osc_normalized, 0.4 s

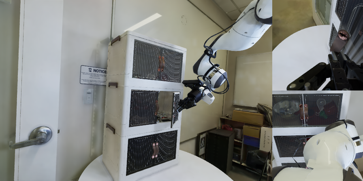R 618 -72 415, 21 76 -61, 96 -28 -1, 10. Camera 143 555 536, 82 -57 -3, -57 -82 6

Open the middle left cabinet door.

[-0.005, -0.010, 0.001, -0.003, -0.003, 0.007, 0.40]
